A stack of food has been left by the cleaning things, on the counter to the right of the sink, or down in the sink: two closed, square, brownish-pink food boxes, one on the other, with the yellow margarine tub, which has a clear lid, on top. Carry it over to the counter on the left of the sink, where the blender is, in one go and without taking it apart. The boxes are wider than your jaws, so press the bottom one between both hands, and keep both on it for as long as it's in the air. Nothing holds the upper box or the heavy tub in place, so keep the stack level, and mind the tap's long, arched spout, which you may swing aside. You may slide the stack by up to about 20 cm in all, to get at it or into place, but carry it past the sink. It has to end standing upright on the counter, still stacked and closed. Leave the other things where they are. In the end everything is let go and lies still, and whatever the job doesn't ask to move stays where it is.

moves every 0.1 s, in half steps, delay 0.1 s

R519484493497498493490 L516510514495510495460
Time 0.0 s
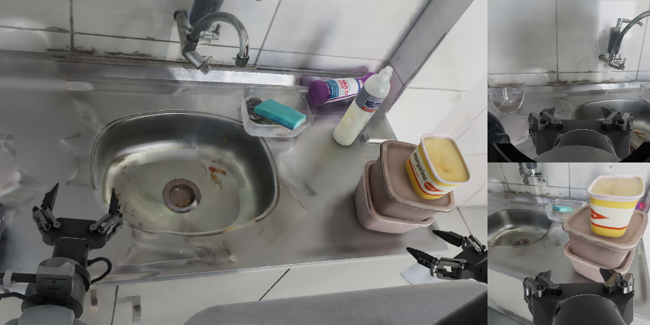C551 R645680355454559567583502556089e639656227 L482675355497526597600497504089e487656197

R538470487492494487490 L533522527489518490460
R552460487490490482493e597430488 L541524536486522488460
R556460490489490480500e607414487 L551528536484524486460e435526559
R544480488488494484500 L537516525491516491460e443514542
R537480495492492487500 L539520522489516492466
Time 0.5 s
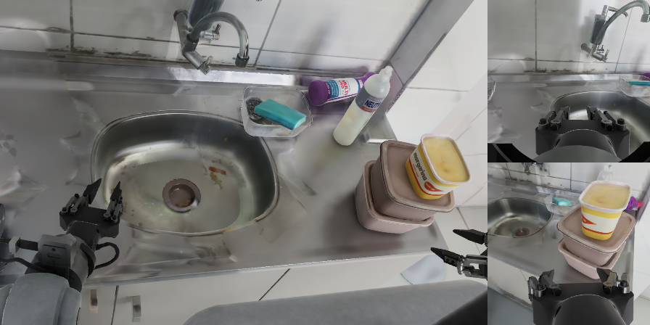C551 R655672353458569559580496560080e654645226 L492680363516535592598487488017e478661207

R541478498490490488500e572426504 L557526524486518488482
R540478502492492487500e573418500 L549516525490516488500
R538488501490490486500 L553518522488514488500e465512550
R536490505490490488500 L562520521488516488500e460510555
R539488510490490486500e557426522 L566520521488518488500
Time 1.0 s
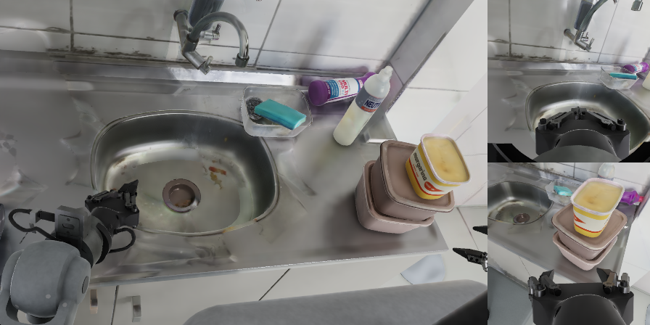C551 R664668353460577550574495567080e668630229 L507685368534542584593474476000e470665219

R536490513492490489500e557418522 L566522518488514488500
R535498513490490488500 L568516518488512486500e470506556
R534500515490490488500 L575516515488512486500e447496561
R519498511495492493500e530444518 L537512509493508495500
R516500514497492495500e530436518 L544510506493506493500
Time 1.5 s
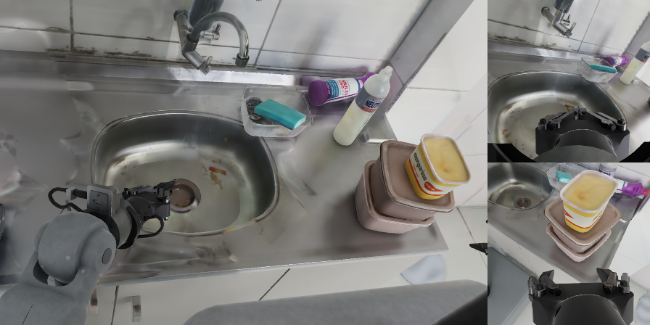C551 R671666357462582543568493573080e679616236 L522689372547546575587461470000e464667232

R523510511491490493500 L559514510489508490500e486502544
R527508520491490493500 L575514511490510488500e482502556
R516502514495494495500 L539510508495506495500
R514504516497494495500e520448527 L542510504495504493500
R515510520495490495500e523440538 L559510508492504489500e501504538
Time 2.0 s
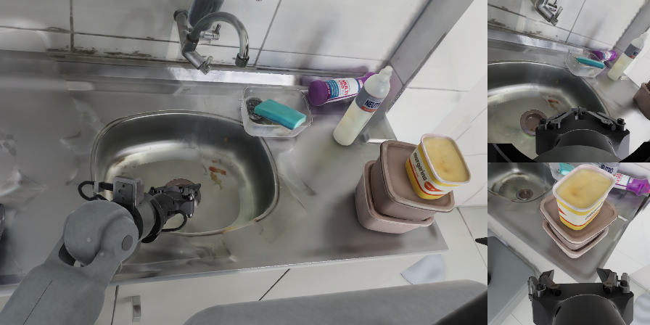C551 R675667360463585537562493578080e684607243 L535691374554547570582453468000e462668242

R521518521491488493500 L576512507490506486500e499504548
R512510514494492497500 L540510506495504495500
R510510518496492497500 L544510504495504493500
R511516522494490497500e514468544 L560508506493504489500e507504535
R512520528495488495500e516462557 L576510505492504487500e506504543
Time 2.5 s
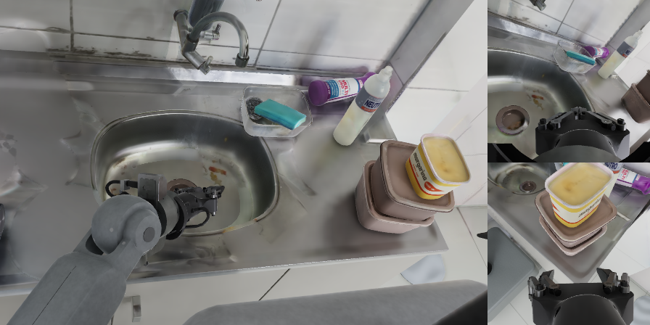C551 R678670365463588530555495584080e688599252 L551693375562545564575442469000e464669249

R510514518495492495500 L542508504495502495500
R507516519496492497500 L544506502495502493500
R508520525496488499500 L560506505495500489500e510502530
R508526529494488499500 L576508503494500485500e511502538
R503516521496492497500 L542510500495502493500
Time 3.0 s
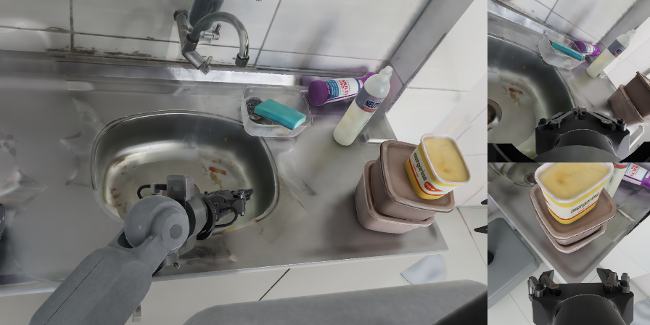C551 R681674371462590523547496588080e690594263 L566694376566542562569434471000e467670257

R499520520498490500500 L542508502495500491500
R503528525498486500500e503482553 L560506506496498487500e516504527
R504534531496486499500e501482567 L578506503496498483500e522504531
R503522519496492499500 L542508502497498493500
R499526520498488500500 L544508500497496490500
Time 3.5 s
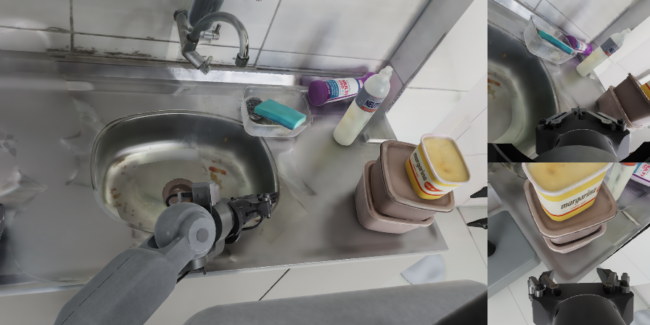C551 R681679377460590519538497593080e691592276 L579695377569538562563427474000e472671263

R496536526500482502500 L560504506500494484500e533508511
R494544531498480502500 L575510501499494482500e541510512
R499530520498488500500 L544512500497496490500
R494532517500488502500 L536506503500494488500
R491536519501484504500 L538506505502490484500
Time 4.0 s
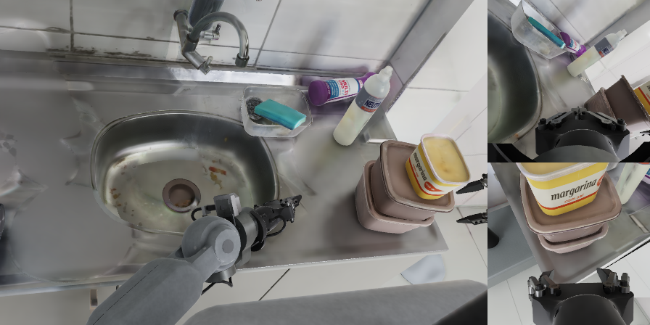C551 R679687383456589514524497597080e689591288 L591695380569528567554419477000e479673264

R492540517500484502500 L542510500502492484500e526506504
R492532515502486500500 L534512501500494488500e515502510
R497520506500492500500 L518508503
R498516502500494502500 L514502502503496494500
R493518503502492502500 L509500505505494493500
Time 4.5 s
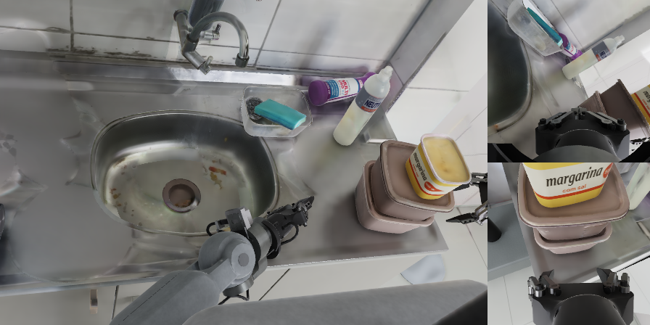C551 R678693386453587510513495599080e687592297 L597695381568519571547415478000e484674265

R494520501502492500500 L512508500501496494500e498498512
R494516501500494500500 L508508501501496494500e491496519
R498512502500494502500 L506504503
R496512501502494502500 L506506501502496498500
R498514500 L506502503503496496500
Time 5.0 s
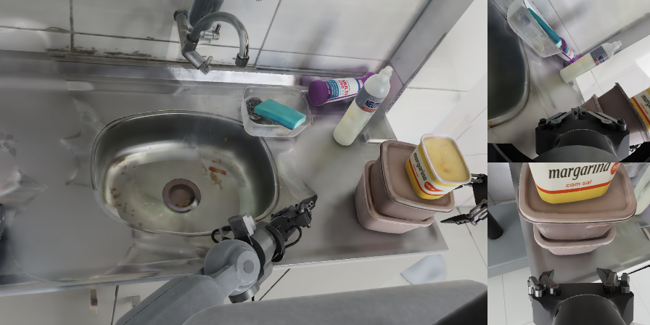C551 R676696386451587509507494600080e686592301 L599696382565515574545413478000e485674267

R496512499500496500500 L510504499501498494500e496498514
R498508502 L504506499e489494519
R500506500 L502504498
hold
hold
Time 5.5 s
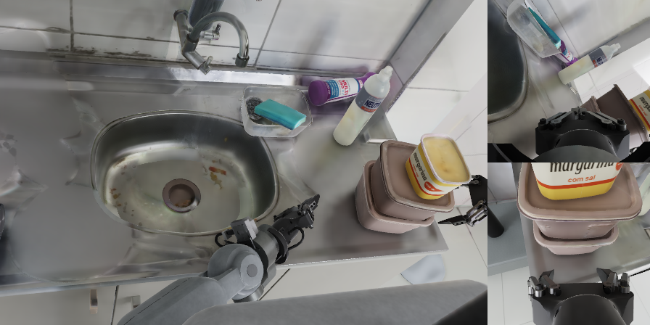C551 R676697386451587508505494600080e685593302 L601696382565513575542412478000e485674269

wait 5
R477514503 L504500503
R455528504500498502500 L507500505
R444528496 L511500506
R448520497 L514498504
R460508496 L514498504e497494524
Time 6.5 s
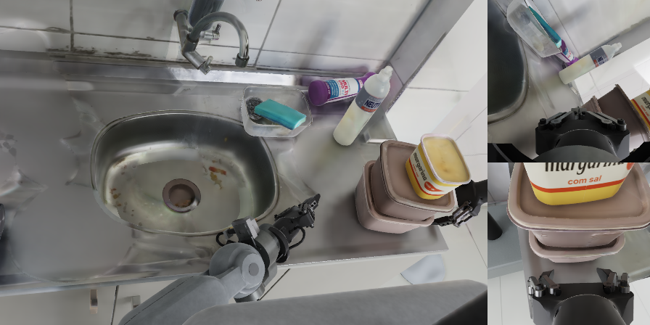C551 R667702388450586508505493600080e685593303 L602697383565513575542412478000e485673270

R470502496 L514498504e494492527
R476498497 L512500504
R474496496 L512504502
R464496495 L514500504
R460494496 L514498504500498500500e503494521
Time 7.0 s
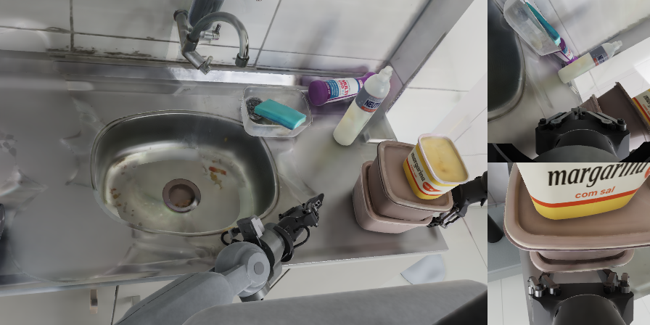C551 R661703386451587507505494600080e686593301 L605697384565513575542412478000e486672274

R458492498 L512498504e499492524
R462492499 L514498500
R468494499 L508500501
R478494499 L506498501
R482494499 L506498501
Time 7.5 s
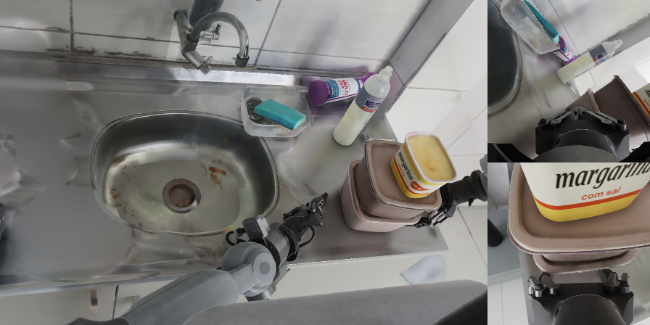C551 R653703385450586507505494600080e686592299 L606697384564513576543412479000e486671277

R484494502 L508498501e495492520
R484494502 L506498501e493490523
R484492502 L504500501
R484494500 L502504500
R484494500
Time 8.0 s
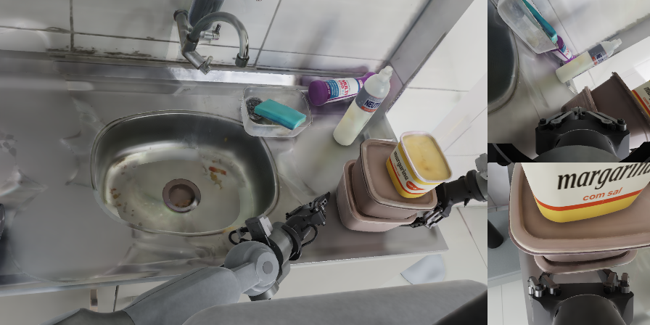C551 R651703384450586507505494600080e687592299 L608697385564513576543412479000e485670280

R486494500 L504500503
R490494503 L504498501e496494514
R493494503 Le494494513
R495494503
R495494503
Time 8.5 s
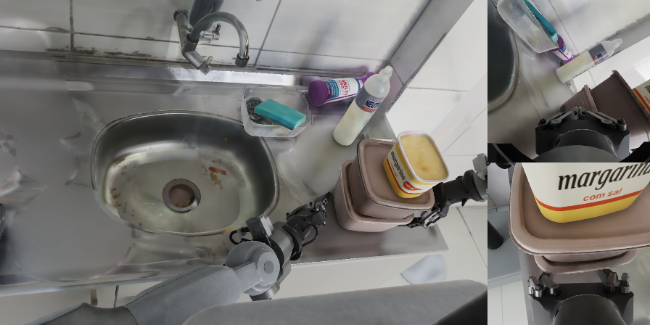C551 R650703384450586507505494600080e687592298 L608696385564513576543412479000e485670282

R495494503
R496496501
R498496502
hold
hold
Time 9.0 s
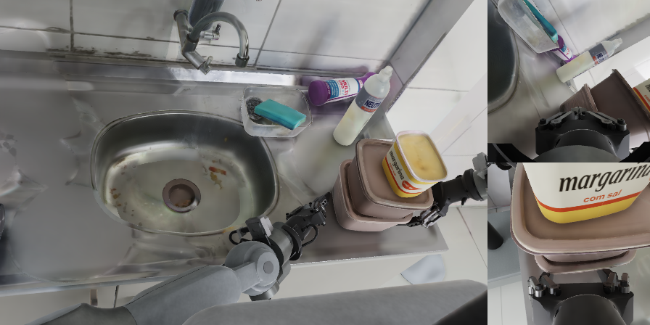C551 R649703384450586507504494600080e687592298 L608697385564513575543412479000e486670282

hold
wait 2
R509494505501498496500 L510502503500496500500
R516488512501496494500 L521504505500492500500
R514486516501496492500 L530508502500492498500
R512490516501496492500 L526514502500490500500
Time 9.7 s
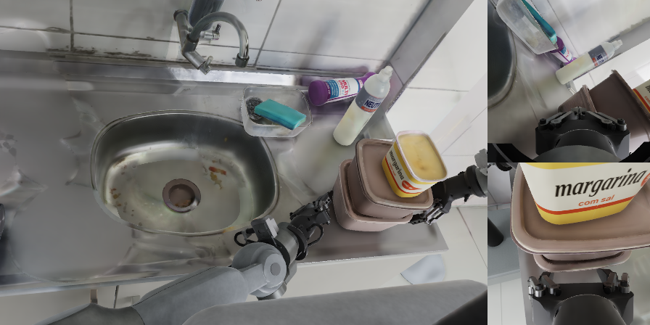C551 R651700386453588507502493600080e687592299 L611696386561512578543412480000e489670282

R501494508 L518514501500494502500
R494500501 L517506496e508494517
R490502499 L515500496500502500500e499492520
R484500500498498500500 L519492495
R482498499500496502500 L521490491500504498500
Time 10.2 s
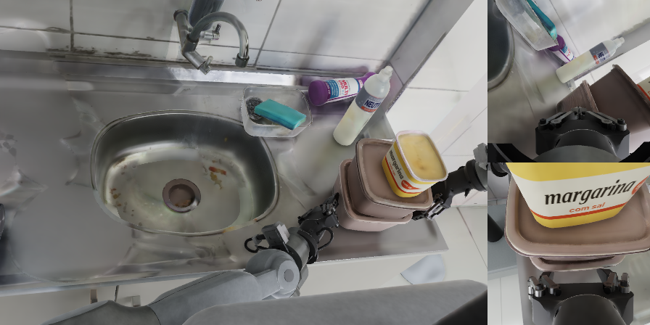C551 R650700387455589506501494600080e686592299 L614698386558513580544412482000e492670284

R478498501 L526488488501506496500
R479492503 L526480488503506496500
R479486505 L526474488503506496500e500494516
R479474507 L526460488503506496500e497492520
R479464507503496505500 L526448488505506497500
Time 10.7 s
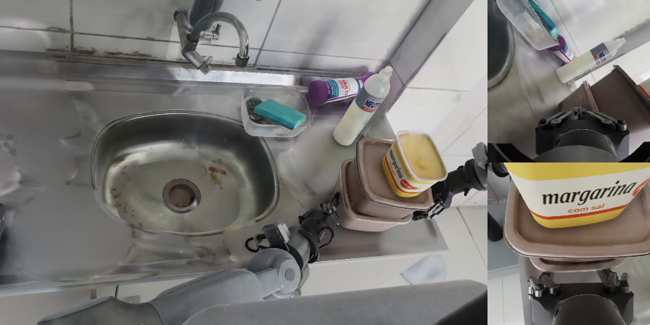C551 R650699387455589505501494600080e687592299 L614697387558513580544412482000e492669286

R479472507503496507500 L526456486505506497500
R479486505 L527470484505506497500
R479492503 L525478483503506496500
R479492503 L524478485503506496500
R479492505 L524478485503506496500
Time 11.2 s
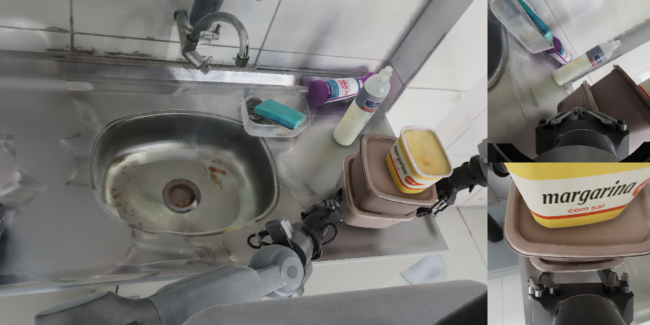C551 R650696387455589506500493600080e687592298 L614694387558513580544412482000e490669286

R479492505 L524478485503506496500
R479492505 L524478485503506496500
R479492505 L524480485503506496500
R477494505 L524480485503506496500
R477494505 L524480485503506496500
R479492505 L524480485503506496500
R479492505 L524480485503506496500
R477494505 L524480485503506496500
R469484506 L514472486503504496500
R459476506502496502500 L502464486
R434478511501492504500 L480466485505500497500
R417484514501488504500 L464472487505498497500
R406490511501486504500 L454478483503496496500
R402490508503486505500 L450478481503494496500
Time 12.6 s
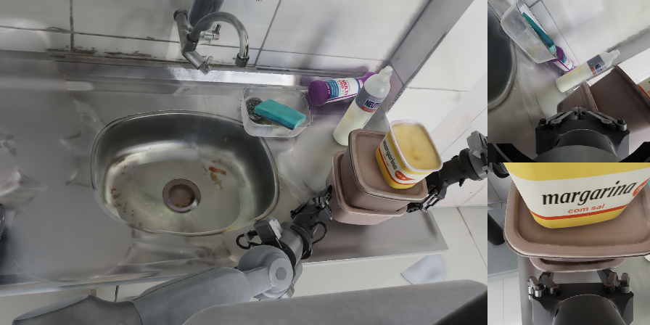C551 R639694388454589503496494600080e686592301 L603692386554512583545412483000e483669283

R412492506501486504500 L463478479503496496500
R413492502502486502500 L463480475503496494500
R408492497502486502500 L458478472503494494500
R402492494501484504500 L456480469503494496500
R404492492501482504500 L458478468503494496500
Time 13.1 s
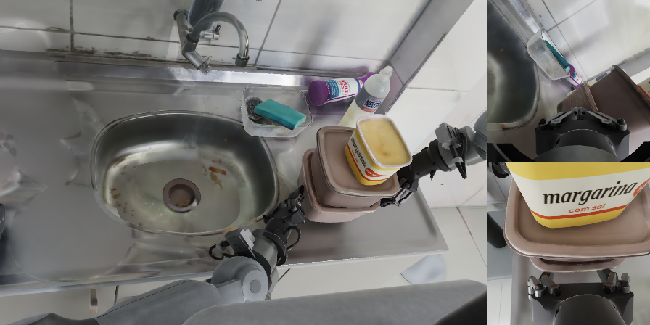C551 R622694388454589500487494599080e684592307 L586692383546512588546412488000e472669275

R403492488499482504500 L456478466503494496500e476508440
R401492484499482504500 L457480464503494496500e482508431
R402492480499482504500 L457480462503492496500
R402492478501482504500 L459480462503492496500
R403492474499482506500 L461480462503494496500
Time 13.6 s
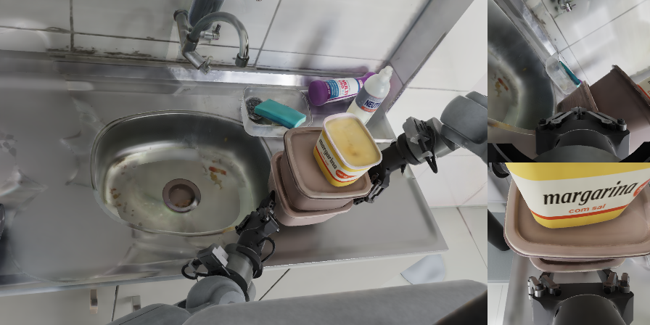C551 R605694385455589494476494597080e680592314 L569692376536512592547412493000e465669261

R403492472499482506500 L461480460503494496500e493502424
R402494468499482506500 L460480458503492496500e501504411
R402494464497482504500 L462484458503492494500
R402492464499482504500 L461482460505494497500
R400492464499482506500 L459480460505494497500e494490426
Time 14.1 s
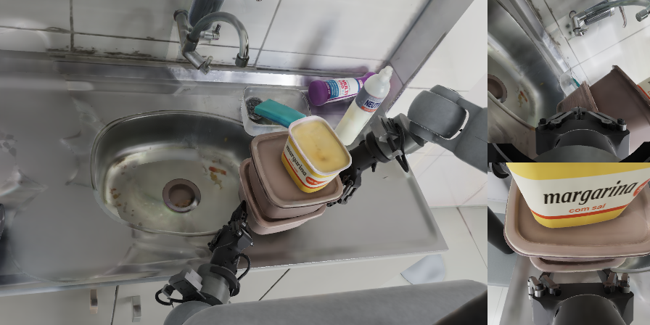C551 R587694380456589489466494594080e675592321 L553692367526512596548412498000e460667245

R403492460499482506500 L462480458503494496500e504490416
R403494458497484504500 L460484458503494496500
R403492458497484504500e463496545 L457484460502494498500
R403492458497482506500 L459482462504494499500e500480429
R405492456497482506500 L461482462505496497500e512480419
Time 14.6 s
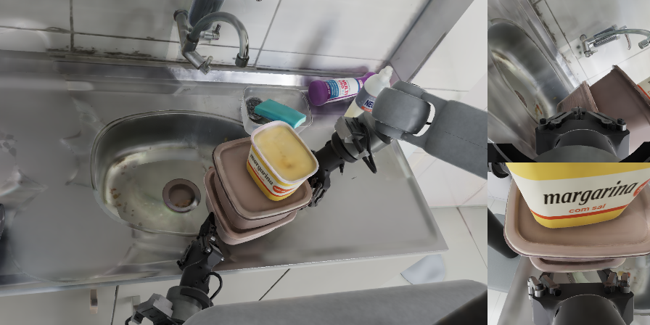C551 R570694374457589485456494590080e668593330 L537691358516512598548412502000e456662229

R404492454497484506500 L457486462503494496500
R404494454497486506500 L457486464502496498500
R406492454497486504500 L456484466502496498500e503470438
R404490454497486504500 L456482467504496499500e514470429
R406492454497486506500 L456484467502496498500
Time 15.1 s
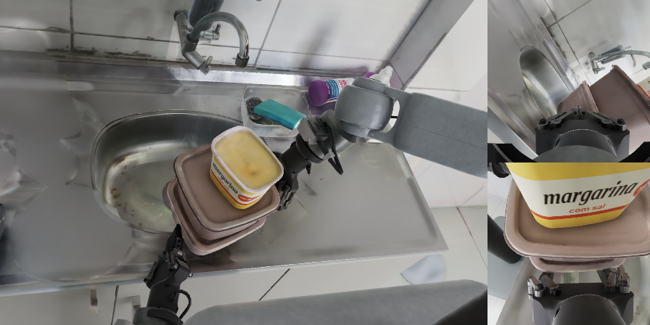C551 R553694368459589482449494586080e659593339 L521691349508512599547412506000e455654213

R405492456497486506500 L456484471502498498500
R403492456497488506500 L453482475504500499500e505466448
R405492458497490506500 L453482477504500499500e518468442
R405492456495490505500 L452484479
R405492460495490503500 L452484483504502499500
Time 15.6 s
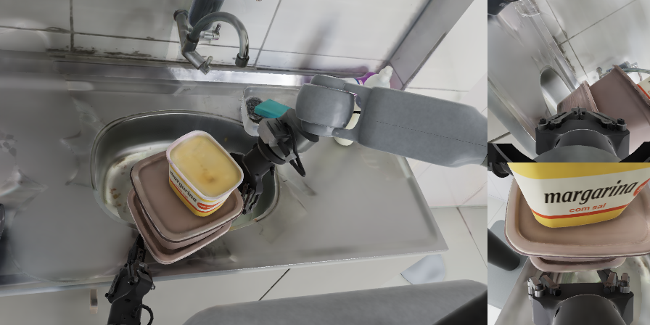C551 R535694363459589479444494583080e647595347 L504692343503512599546412509000e455645201

R404492462497492504500 L452484483504502501500e501468468
R404492462497492506500 L449484487e507470465
R402492464497494506500 L447484490
R404490468497496506500 L448484495504506499500
R406490468495496503500 L448488497504508501500
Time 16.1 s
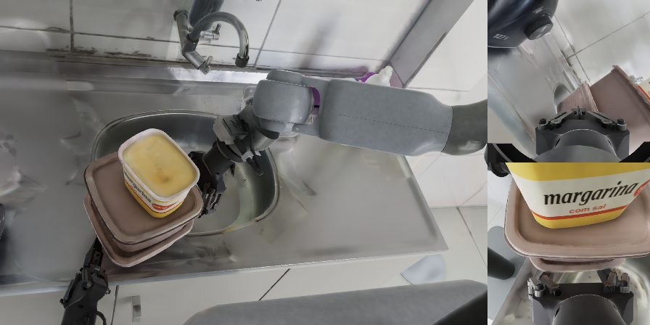C551 R516694360459589479443493582080e632597354 L486691340502512599546412510000e451636196

R407492471495496503500 L447488501504508501500e485476494
R413490473497496506500 L455488504504508501500e493482493
R415492476497500506500e433498515 L457488506504508499500
R416492478495502505500e432494512 L454488510502510498500
R438490479 L481490507502510500500
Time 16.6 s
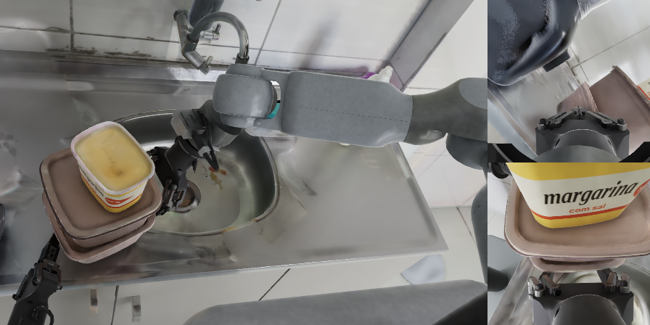C551 R500694360458589480446494584080e619598357 L469691341504512599546412509000e446631196

R446490480 L489490508504510501500
R446492482497498504500 L486490510504512499500
R450492481 L493488509504510501500
R458500480497498504500 L501498508502506500500
R465510479e469500502 L505506507502508498500
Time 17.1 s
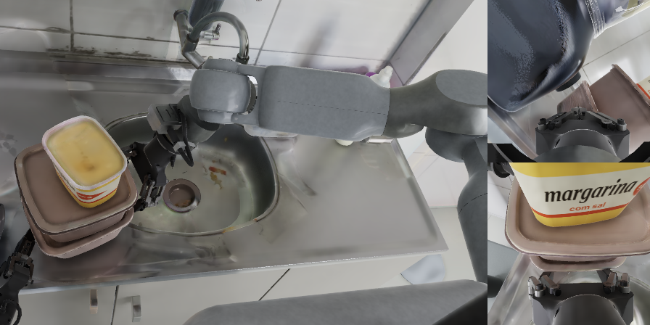C551 R493695361459589481447493585080e611598358 L462692342507512599548412508000e442629198

R465512479497498506500e471498502 L507508507505508497500
R473504478 L514502504505506497500e508514503
R477502479 L520500503502506498500
R479502477 L522500501502506498500
R481504477495498503500 L522500501502506498500
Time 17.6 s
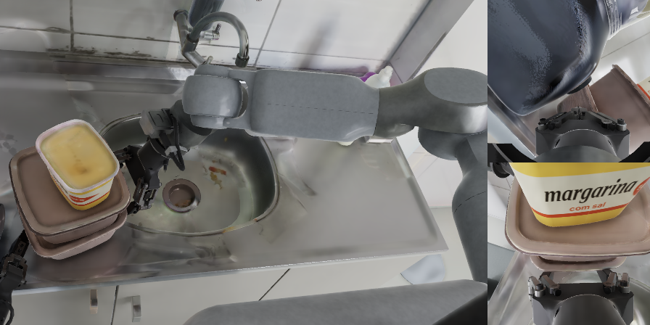C551 R491698361458589482448493585080e608598358 L460696343508512599547412507000e443631200

R481504477 L522502499502506498500
R481502477 L522500501502506498500
R481504477e486494502 L522500501502506498500
R483504477e484494502 L522502499502506498500
R483498477498494502500 L525502497503506496500
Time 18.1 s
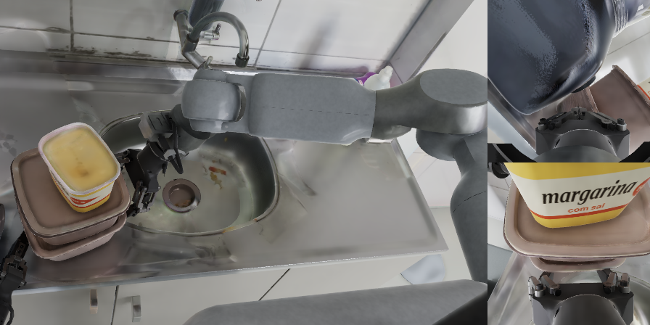C551 R491700361458589481449494586080e608598358 L460697343508512599548412506000e443632200

R483498477498494502500 L525500497501506496500
R483496477497496504500 L525500497
R483496477497496504500 L522498499
R483496475497496504500 L522498499
R483496475497496504500 L522498499
R483496475497496504500 L522498499
R483496475497496504500 L522498499
R483496475497496504500 L522498499
R483496475497496504500 L522498499
R483496475497496504500 L522498499
R485496476497496504500 L522498499
R485496476497496504500 L522498499
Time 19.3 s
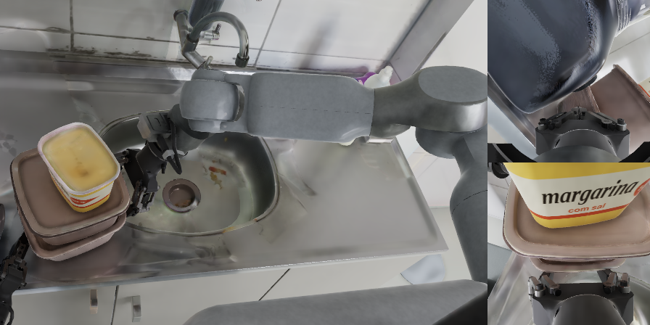C551 R491700361458589482449493586080e607598359 L460698343508511599547412506000e443633200

R485496476495496503500 L522498499
R485496476495496503500 L522498499
R495496491498498502500 L513500494498502500500
R505496507500500500500 L501504490
R509496507 L499500464497500504500
R513498510 L497498439497498506500
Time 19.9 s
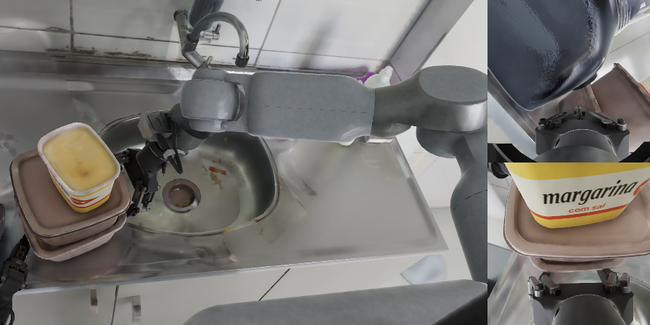C551 R491700362458589482448493585080e608597359 L460698340508512599548413507000e443630198

R519502507 L510500427492494513500
R521502505500502500500 L520500430489492519500
R522504503 L527496439492494517500
R522502499500502498509e514484500 L539498451491492519500e536480457
R525500495500502498509e516480500 L553500457489488523500e558494450
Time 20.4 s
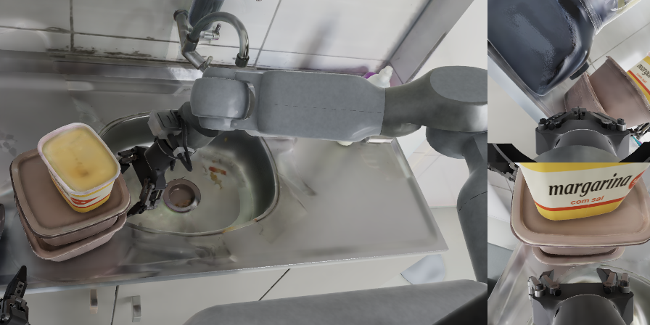C551 R495699362457588482450493586082e611596358 L464699324499521598561423517000e447621189

R521500495500502498506 L547496466492490517500
R524498489 L554498488492490517500
R527496482 L564504503488488525500e585544470
R522498487 L555496508494492515500e589542470
R524498485 L538498528496490514540
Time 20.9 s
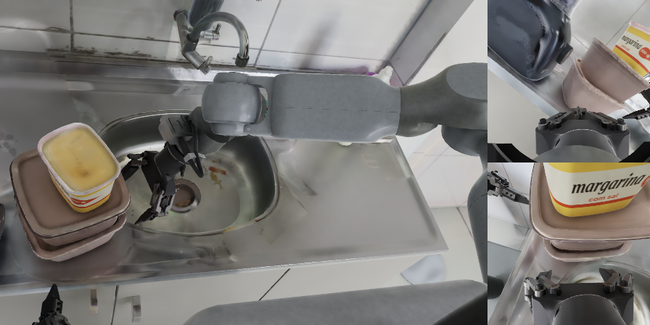C551 R499697359457589482450493586088e616592358 L478699320485528595572437530000e462627182

R527494480e521472497 L538506548491488521540
R525496479e516468498 L540500548494490515540
R524496485 L523498550499496506532
R523496483 L512506554500500500519
R518498486 L504506545500500500509
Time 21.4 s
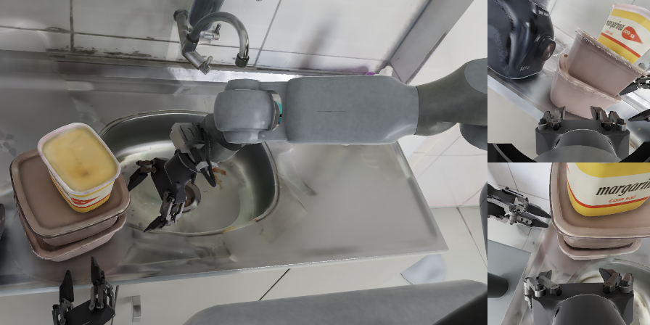C551 R504695354457589482450493586088e619588358 L485700333476530592577447537057e474640185

R513502494 L498506530e516528516
R508504499e494476499 L493508521
R506504501e490472501 L489504521
R506504503 L487504522
R502506500 L482502524500496500500
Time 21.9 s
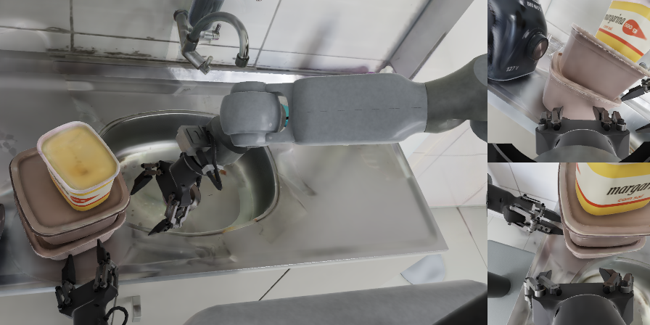C551 R505694353457589482450493587088e620585357 L484700339477530592577447537059e476646190

R502506498 L476500529500494502500
R502504498 L475502535500494502500
R502504500e490480501 L469502544502492500500
Re488476500 L467502550500492500500
R501500504 L463500549500492502500
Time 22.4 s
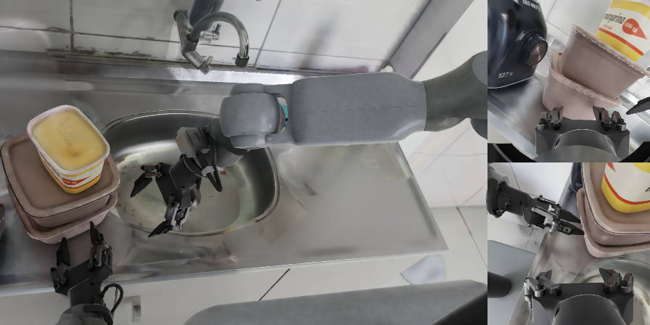C551 R506695353458589482450494586088e619583357 L478701348472531591575447541059e477653196

L463498549502492502500
L476500529
L478502525
Re490480499 L478506527498496500500
Re490480499 L473500531
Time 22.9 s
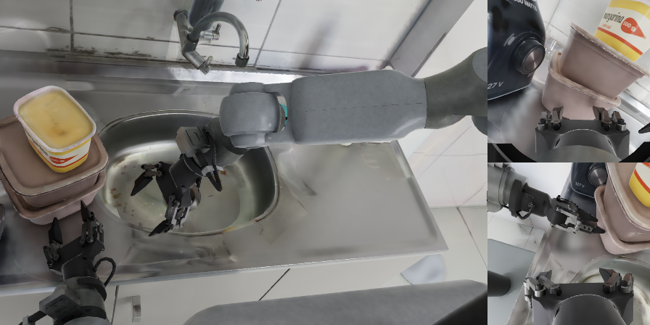C551 R505695353457589482450494587088e618582357 L472701357468530590573448543059e478659203

L483500518
L486502512500496500500
L486504514
L486502514
L486502510
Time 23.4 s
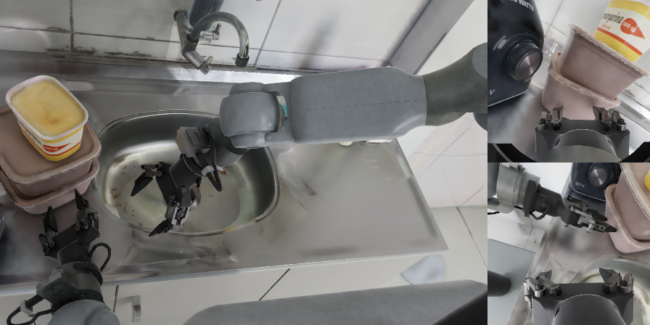C551 R506695353458589482450494586088e617580357 L470700362467530589572447545059e478662207

Re492484499 L487502508
Re492484499 L487504508500496502500
L488502510
L491502509
L493502507
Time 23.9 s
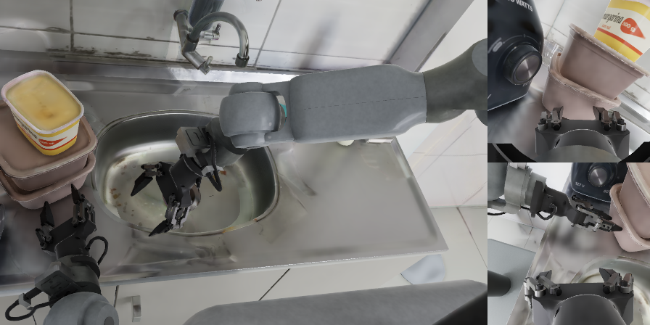C551 R506695353458589482450494586088e616578357 L468700364465530589572448546059e478663209

L495504503
L496502501
L496502499
L496502499
L496502499
L496502499
hold
